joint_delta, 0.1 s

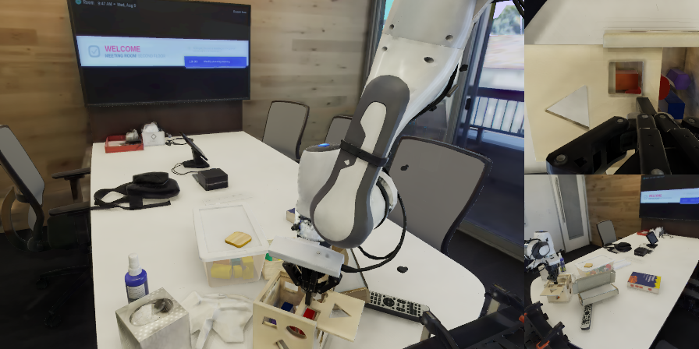R joints 37 25 -4 -144 6 169 77, 383 243 143, 0 1 -100, 78 63 1, 0. Camera -110 582 643, 86 -38 -34, -40 -91 2

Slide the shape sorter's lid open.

R486499510445502551482501
